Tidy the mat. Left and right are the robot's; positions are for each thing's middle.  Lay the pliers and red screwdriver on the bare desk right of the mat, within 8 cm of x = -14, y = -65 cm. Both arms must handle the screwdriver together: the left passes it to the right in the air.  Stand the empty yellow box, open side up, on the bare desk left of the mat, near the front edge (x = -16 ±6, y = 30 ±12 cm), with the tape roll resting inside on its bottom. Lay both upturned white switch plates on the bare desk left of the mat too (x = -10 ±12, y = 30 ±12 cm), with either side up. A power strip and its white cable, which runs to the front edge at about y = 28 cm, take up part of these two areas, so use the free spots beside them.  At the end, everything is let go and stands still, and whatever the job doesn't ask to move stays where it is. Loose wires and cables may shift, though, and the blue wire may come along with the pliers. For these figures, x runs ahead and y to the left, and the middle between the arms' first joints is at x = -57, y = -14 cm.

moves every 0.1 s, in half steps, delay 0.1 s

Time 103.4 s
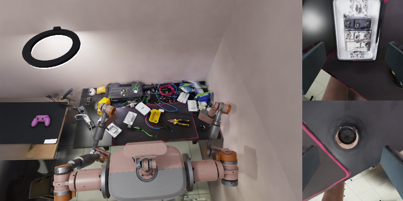C557 R602818400500600501586500449066e595799340 L418816397500600500565500576064e402794337

hold
hold
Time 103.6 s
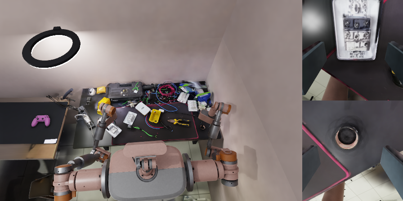C557 R602818400500600501586500449066e595799340 L417816397500600499564500576064e402794337

hold
hold
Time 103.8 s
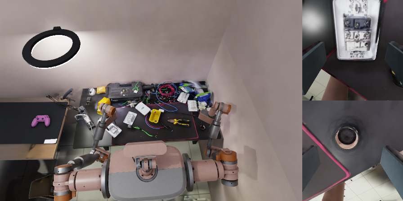C557 R602818400500600501586500449066e595799340 L417816397500600499564500576064e402794337

hold
hold
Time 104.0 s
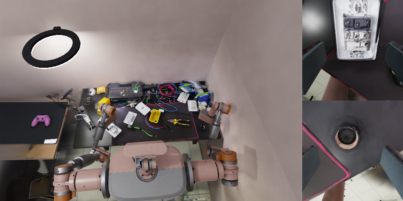C557 R602818400500600501586500449066e595799340 L418816397500600499564500576064e402794337

hold
R498518504 L498518502
R497538508 L498538504500498500500
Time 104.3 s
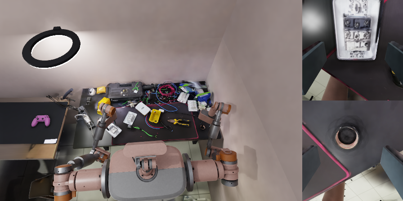C557 R601819401500600501586500449066e594800339 L418817397501600501564499577064e401795336

R496562506 L496562504
R496578506 L496576504e450518476
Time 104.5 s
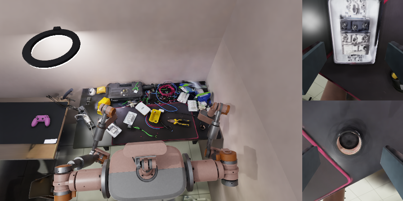C557 R601825402501600501586500449066e593801337 L418823398501600501564499577064e399796334

R496564502 L496562500e445512484
R498544498 L496544498
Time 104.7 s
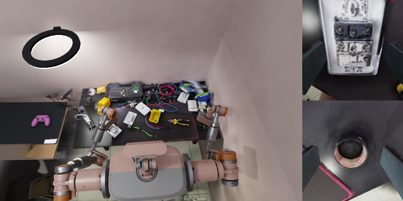C557 R601833402501600501586500449066e592803334 L417830398500600500564499577064e395797332

R500522498500500502483 L498524498500500502490
R500508498500500500483 L498508498500500502490
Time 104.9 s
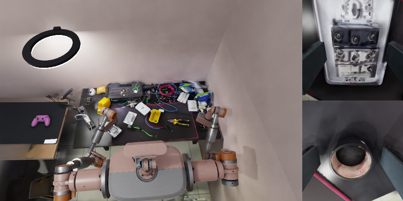C557 R601835402500600501586500449053e592803332 L417832398500600500564499577057e393798331

R500502500500500500470 L500504498500500500472e471496506
R500502500500498500474 L500504500500500500474e465494508
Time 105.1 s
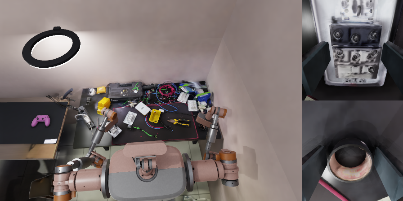C557 R601835402500600501586500449040e592803332 L417833398500600500563500577046e391798331

R500502500500500500485 L496502500500500500485
R500500500500500500485 L498500500500500500485
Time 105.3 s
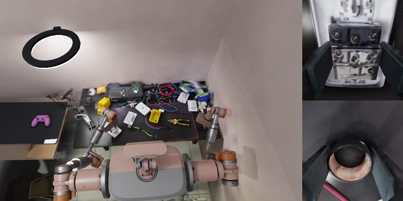C557 R601835402500600501586500449040e592803332 L417833398500600500563499578045e389797332

R500486500500498500485 L498476500500500500485
R500472500 L498450500
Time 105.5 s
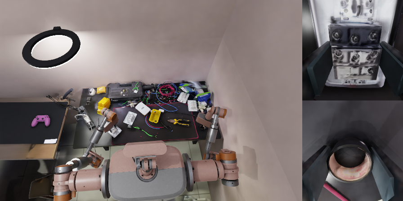C557 R600835402500600500586500449040e592803332 L417830398500600500564500577045e389796333

R500448500 L500440502
R500432502 L502440502
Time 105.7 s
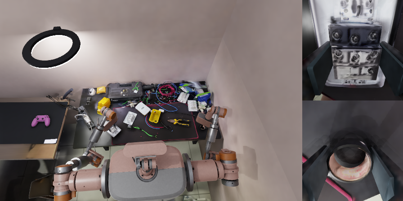C557 R600831401499600500586500449040e592802334 L417826398500600500564500577045e390795335

R502442502 L502464502e484482523
R502458502 L500488502e475488512
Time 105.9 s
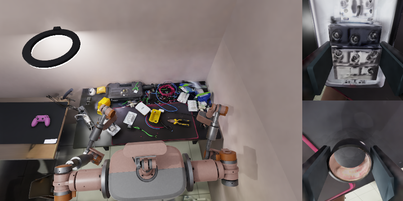C557 R600825401499600500586501450040e593801337 L417821398501600500563500578045e389794337

R500478502
R500492502
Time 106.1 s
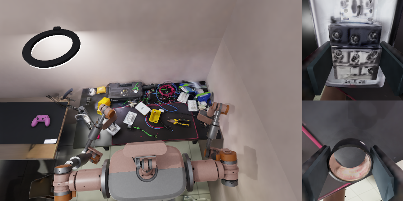C557 R600822402499600500586501450040e593800339 L417821398500600500563500577045e388793338

hold
hold
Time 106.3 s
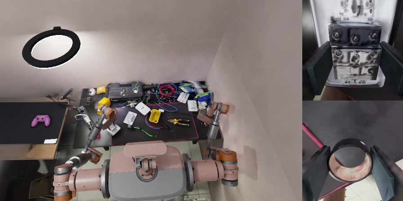C557 R600822402499600500586501450040e593800339 L417821398500600500563500577045e387793338

hold
R480500505500488500490 L486488495500506500490
R459498509500476500490 L473474492500512500490
R427498517500458500490 L435470481500524500490
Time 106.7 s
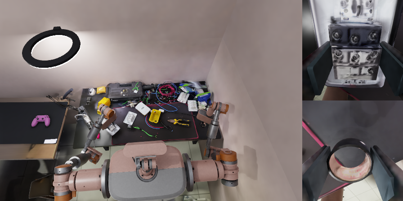C557 R597821403500600501590500457040e593800340 L414818397500600500567500574045e384792338

R402498523500442500490 L404472473500534500490
R386498528500432500490 L382480467500538502490
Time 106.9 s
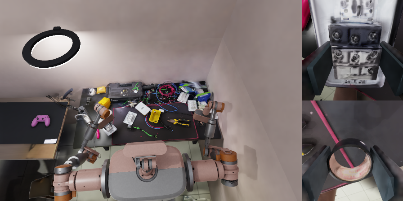C557 R584821405500600500599500484040e589799343 L402815394501600500579499561045e374791336

R380498529500430500490 L378486463500542502490
R378496529500430500490 L377488461500542502490
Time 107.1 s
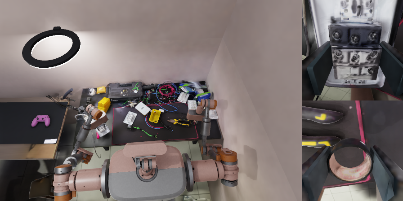C557 R575821408500600500600500504040e587797345 L393814391500600500586500550045e366790334

R378496529500428500490 L376490463500542500490
R378496527500428498490 L378500465500540500490
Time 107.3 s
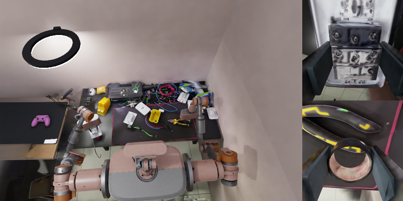C557 R562821411500600500595500530040e582795349 L380812387501600500594500535045e354788328

R378496527500430498490 L380508463500538502490
R378496529500430500490 L404538469500530502490e437492425
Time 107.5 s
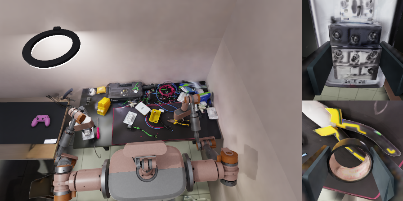C557 R549820414500600500584500555040e578792353 L368813383501600500598499519045e345786321

R378498529500428500490 L424564474500522502490e459504425
R378496529500430500490 L455576483500512500490
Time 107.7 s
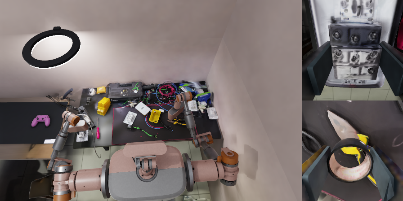C557 R537820417500600500566500575040e572788357 L361819381501600501600499509045e340786314

R378496527500430500490e454444549 L475578490500504500490
R384496526500434500490e454438547 L490560493
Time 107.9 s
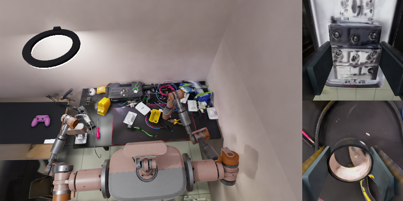C557 R523820420499600500543500590040e568782361 L358827380501600501600499507045e339787309

R392496526500436498490 L496542496
R416496520500452498490 L498522498498500502515
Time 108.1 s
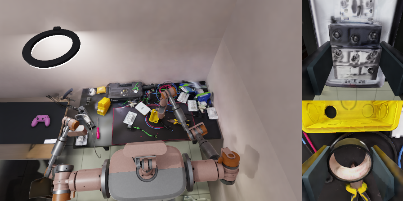C557 R512820423500600500520500598040e562776365 L357831380501600501600499508045e339788306

R441496512500470500490 L498508498498500502515
R471498506500486500490 L498502500500500500505
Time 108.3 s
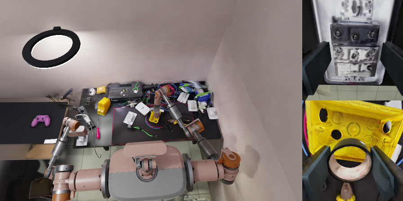C557 R504819424499600500506500600040e558772367 L357833380500600500600500508060e339788306

R492500501
hold
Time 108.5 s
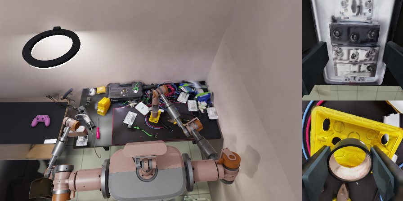C557 R504819424500600500506500600040e557771367 L357833380500600500600500508060e339788306

hold
hold
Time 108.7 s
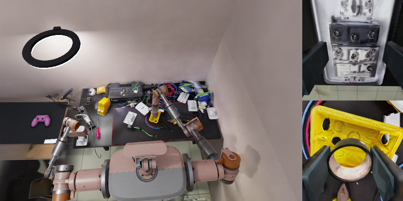C557 R504819424500600500506500600040e557771368 L357833380500600500600500508060e339788306

R500518504 L500476500
R497536510500498500490 L500452500
R498556506 L514432507500502500500
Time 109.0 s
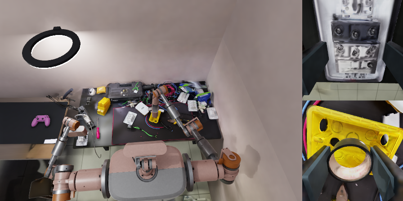C557 R503823426499600501505499600040e557772367 L357827380500600500600500508060e339787309

R500568502 L525424514500504500500
R502556500 L562446535502510500500
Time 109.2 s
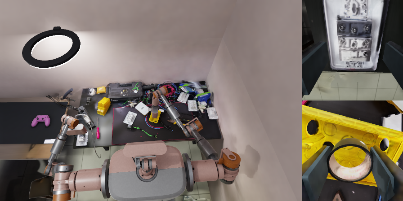C557 R503829427499600501505499600040e557773366 L359821381500600499600500507060e339786313

R500538498 L597472549502514500500
R500520498500500500514 L618484557500516500500e574508586
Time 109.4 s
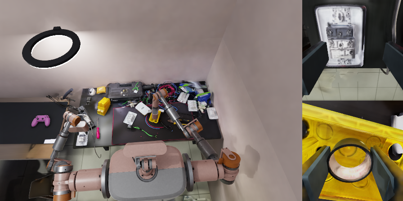C557 R504833427499600501505499600040e557774366 L369817385500600500600500502060e344785321

R500508498500500500509 L624488559500518500500e584506586
L630490562500518498500
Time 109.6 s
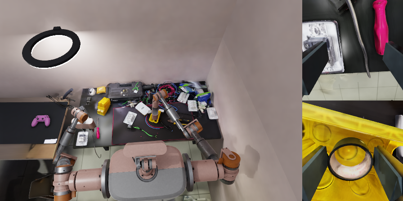C557 R504834426500600500505500600050e557774365 L385816393500600500600500494060e354785332

Re507494509 L626490561500518498500
Re507494509 L628490559500518500500
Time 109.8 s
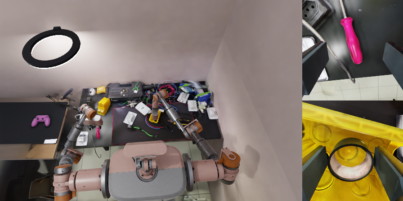C557 R503835425500600500505500600049e558774365 L398815399500600499599500487060e363784340

L628490559502516500500
L630490560502518500500
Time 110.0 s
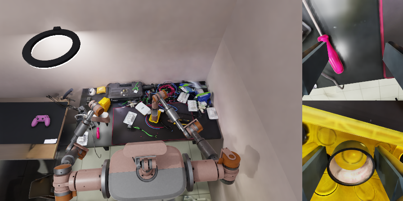C557 R503835425500600500505500600049e558774365 L411814405500600500598500482060e372781347

L628488559500518500500
L628488561500516500500
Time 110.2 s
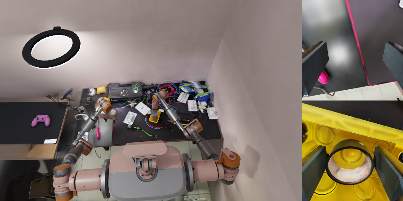C557 R503835425500600500505500600049e558774365 L421814410500600500597500477060e379778352

L628490559500516500500
L620494555500516500500
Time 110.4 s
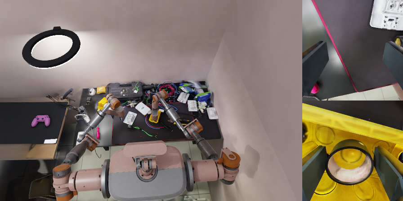C557 R503835425500600500505500600049e558774366 L434813416500600500596500471060e388773358

L611498552500516500500
L574516535500510500500
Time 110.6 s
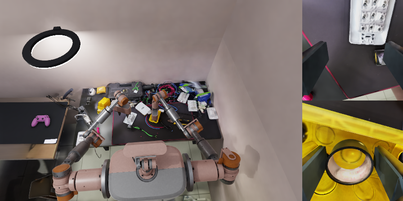C557 R503835425500600500505500600049e558774366 L446813422501600500594499465060e397768362

L541532517e515476515
L514522507e493486510
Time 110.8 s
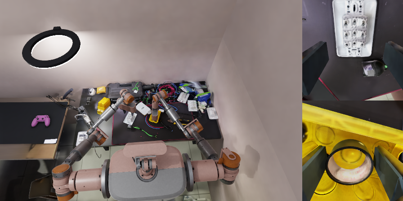C557 R503835425500600500505500600049e558774366 L451816424501600500593499464060e400765364

L500506502
hold
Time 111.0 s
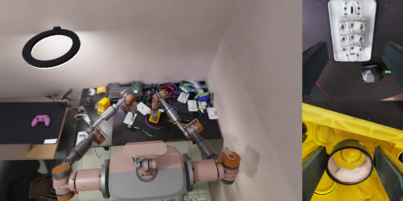C557 R503835425500600500505500600049e558774366 L451817424500600500593500463060e400764365

hold
hold
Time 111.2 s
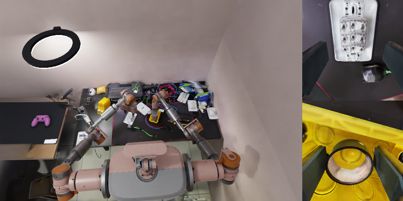C557 R503835425500600500505500600049e558774366 L451817424500600500593500463060e400764365

hold
R500480500 L500518500
R500460500 L498538502
R506432502 L496560502
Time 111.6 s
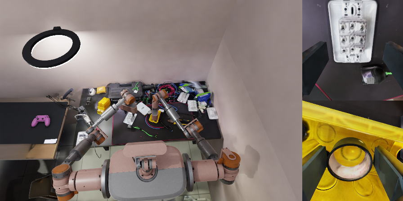C557 R504829425500600500505500600049e558773367 L451822425501600500593499464060e400766364

R514414503 L496576502500496500500e489516491
R546428505500502496500 L496562500e488510495
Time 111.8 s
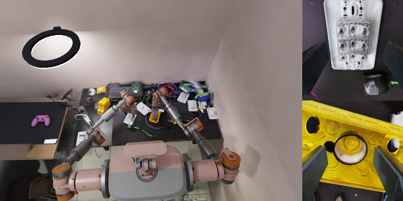C557 R506821426501600500505500600049e560771369 L451829425501600500594499465060e399767363

R574448505500504494500 L496542498
R602474501498506494509 L498522500500500500492
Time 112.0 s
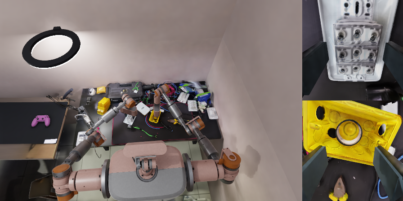C557 R515815427503600500507500600052e565771370 L450833425501600500594499466057e398768363

R618490499498508494509 L500508500500500500492
R623496487499508492510 L500504500500500500472
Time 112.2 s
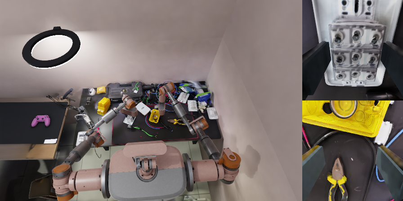C557 R524815426505600500509500600058e571773371 L450833425501600500594499466053e398768362

R624496475499506492507 L500504500500502500474
R621496465501506492509 L498502500500502500484
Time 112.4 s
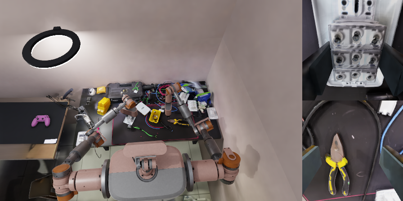C557 R537814424508600499511500599065e579776369 L450833425501600500594499466043e398768362

R617498456501508492507 L500502500500500500484
R606504452499506492505 L501476508500500500484
